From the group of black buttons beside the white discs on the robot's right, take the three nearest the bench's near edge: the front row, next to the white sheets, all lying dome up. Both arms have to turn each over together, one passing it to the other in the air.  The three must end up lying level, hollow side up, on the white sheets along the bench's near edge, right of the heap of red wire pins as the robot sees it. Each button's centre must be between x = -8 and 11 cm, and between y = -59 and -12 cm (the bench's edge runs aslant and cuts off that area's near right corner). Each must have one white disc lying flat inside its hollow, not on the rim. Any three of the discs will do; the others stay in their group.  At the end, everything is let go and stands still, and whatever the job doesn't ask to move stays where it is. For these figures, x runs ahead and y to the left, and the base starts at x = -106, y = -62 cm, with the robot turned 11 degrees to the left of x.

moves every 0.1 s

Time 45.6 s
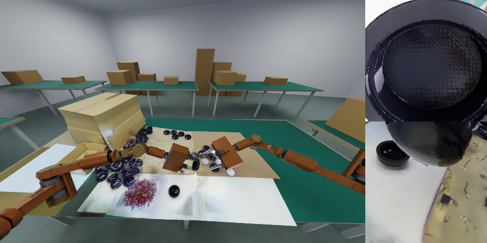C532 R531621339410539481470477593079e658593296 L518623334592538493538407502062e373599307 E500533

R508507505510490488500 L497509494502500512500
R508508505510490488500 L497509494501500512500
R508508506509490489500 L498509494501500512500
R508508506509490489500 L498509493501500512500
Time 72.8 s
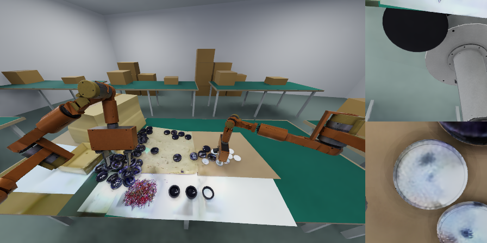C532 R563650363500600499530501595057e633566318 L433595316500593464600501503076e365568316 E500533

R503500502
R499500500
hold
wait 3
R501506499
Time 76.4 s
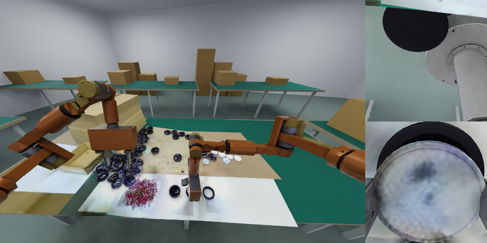C532 R511648315500600499501501600044e595571321 L433595316500593464600501503076e365568316 E500533

hold
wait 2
R500504500e500502499
R500512500e499507498
R499514500e498507498
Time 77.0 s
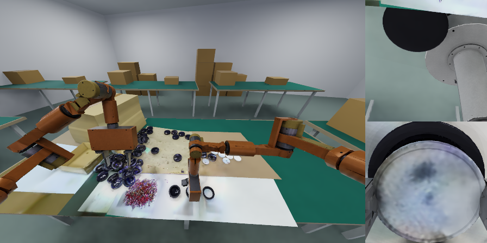C532 R511651316500600499501501600044e595572321 L433595316500593464600501503076e365568316 E500533

R500508499e499504499
hold
hold
hold
hold
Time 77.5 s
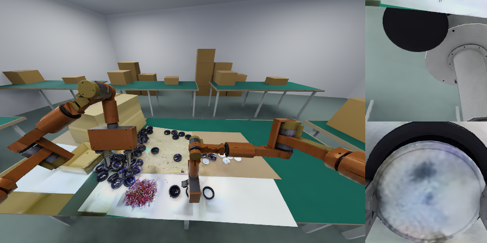C532 R511653315500600499501501600044e595573320 L433595316500593464600501503076e365568316 E500533

R500500500500500500514
R500500500500500500513
hold
hold
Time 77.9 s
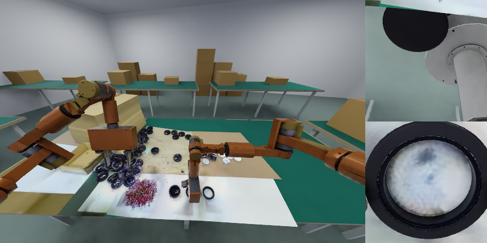C532 R511653315500600499501501600057e595573320 L433595316500593464600501503076e365568316 E500533

hold
hold
R494477500
R489454500
R491467501
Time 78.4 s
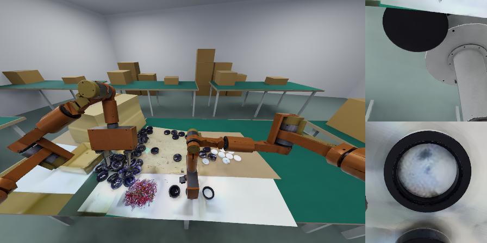C532 R509642316500600499501501600057e593568321 L433595316500593464600501503076e365568316 E500533

R497491500
hold
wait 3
R507502509500501500500e507500500
R526507531499504500500e526500502
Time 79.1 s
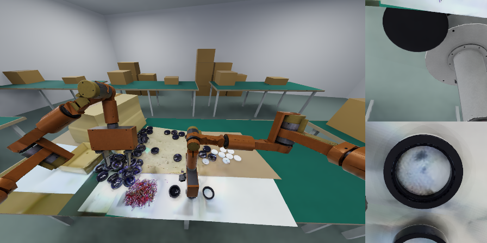C532 R510641319500600499501501600057e596567321 L433595316500593464600501503076e365568316 E500533

R554512559498507499500e550500501
R582515579498510499500e569499498
R607516586498513500500e582497492
R626514583500514501500e587494484
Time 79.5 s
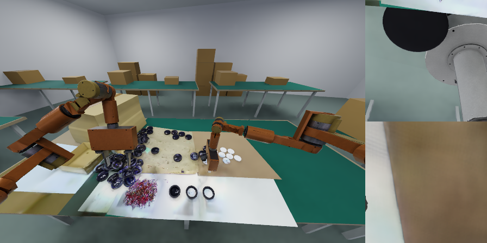C532 R547648351500600497515503599057e623566320 L433595316500593464600501503076e365568316 E500533

R635511571501513500500e583492478
R630506554501511499500e571491475
R607502536502509499500e554491477
R567500519502506500500e533494484
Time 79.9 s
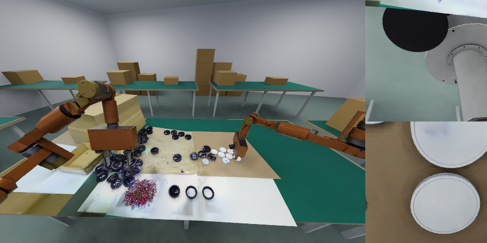C532 R595650372501600499529501596057e649563311 L433595316500593464600501503076e365568316 E500533

R526499506e513498493
R504500501
hold
hold
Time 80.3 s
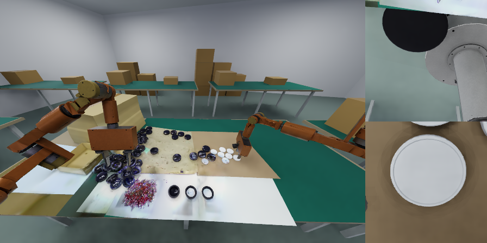C532 R599650373500600500530500595057e652562310 L433595316500593464600501503076e365568316 E500533

hold
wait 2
R501505500
R502511499
R502513499
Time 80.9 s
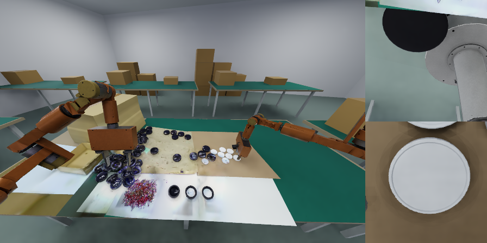C532 R599652373500600500530500595057e652564310 L433595316500593464600501503076e365568316 E500533

R501513500
R500513500
R500513500
R500510500
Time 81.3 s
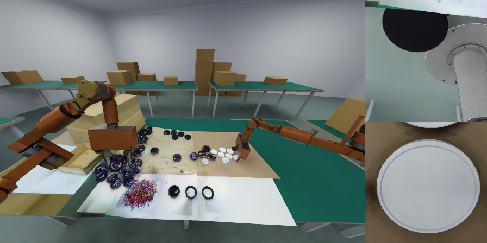C532 R599657373500600500530500595057e652566310 L433595316500593464600501503076e365568316 E500533

R499507500
R499503500500500500481
R500501500500500500481
R500500501500500500494
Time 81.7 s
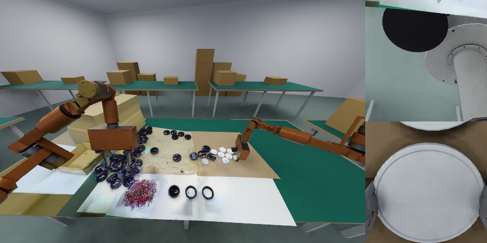C532 R599658373500600500530501595044e652566310 L433595316500593464600501503076e365568316 E500533

R499500500500500500495
R499500500500500500495
R500500501500500499504
R499475501
R499451500
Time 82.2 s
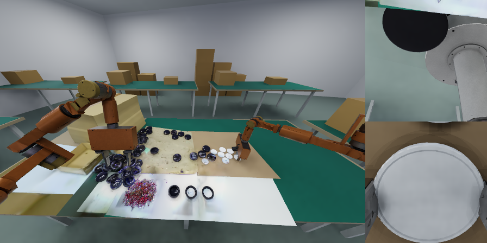C532 R599656372501600499530501596044e652565310 L433595316500593464600501503076e365568316 E500533

R499465502
R500490501
hold
hold
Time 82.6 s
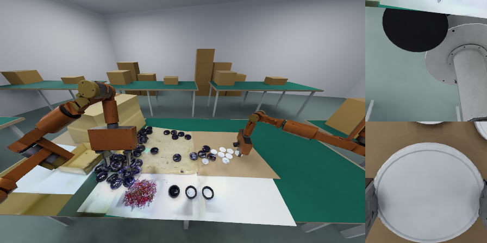C532 R599646373500600500530500595044e652561310 L433595316500593464600501503076e365568316 E500533

hold
R492501500e496501503
R471503497499499502500e485501508
R443505492498496503500e470501516
R418506485498494503500e454500521
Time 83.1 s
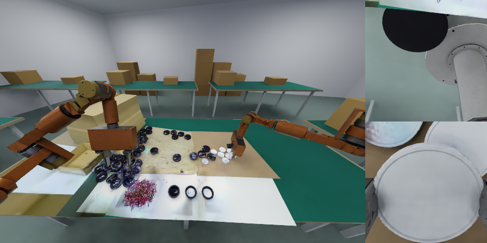C532 R588648371499600498528502596044e647561313 L433595316500593464600501503076e365568316 E500533

R400504477499493502500e441498523
R390502468499492502500e431495522
R385501458499491502500e423492519
R388499449499490501500e418488513
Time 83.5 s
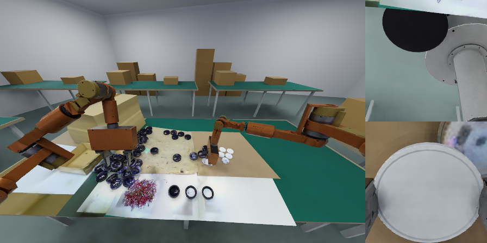C532 R538650355496600495517505598044e615559322 L433595316500593464600501503076e365568316 E500533

R396497442500490499500e416485506
R406497439501491499500e418483499
R419497439502492499500e425483493
R435498444503493498500e434484489
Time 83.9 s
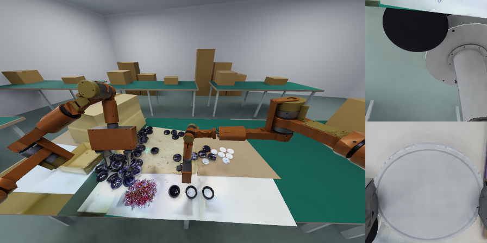C532 R501649330498600497506503600044e584552321 L433595316500593464600501503076e365568316 E500533

R450499452503494498500e444486487
R466499464502496498500e459489488
R481499479e476493492
R493499492e491497497
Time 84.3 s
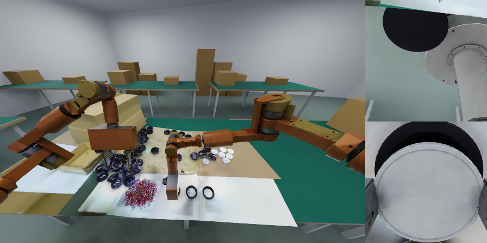C532 R488648317500600499501501600044e568548317 L433595316500593464600501503076e365568316 E500533

hold
hold
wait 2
R499505500e498503499
R498512500e496508499
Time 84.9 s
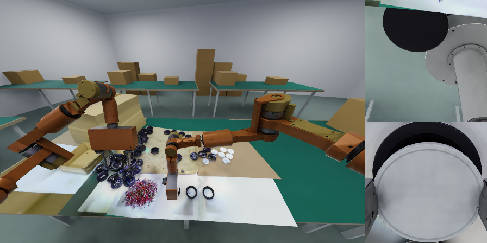C532 R488649317500600499501501600044e568549317 L433595316500593464600501503076e365568316 E500533

R499513500e497509499
R499508499e498505499
R500502500
hold
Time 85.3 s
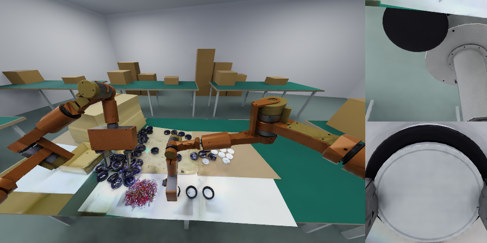C532 R488652317500600499501501600044e567551317 L433595316500593464600501503076e365568316 E500533

hold
hold
R500500500500499500514
R500500500500499500513
hold
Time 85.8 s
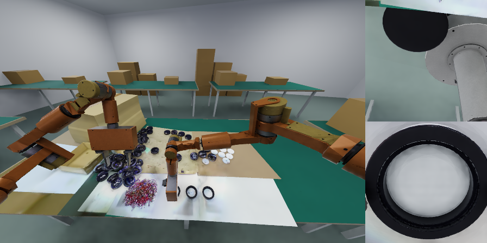C532 R488652317500600499501501600057e567550317 L433595316500593464600501503076e365568316 E500533

hold
hold
hold
R494477500
R488454500
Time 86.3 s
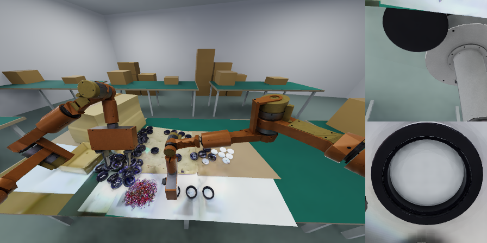C532 R488649317501600499501501600057e567549317 L433595316500593464600501503076e365568316 E500533

R484445501500500500519
R485447500500500500519
R491469500501500501505
R497491500
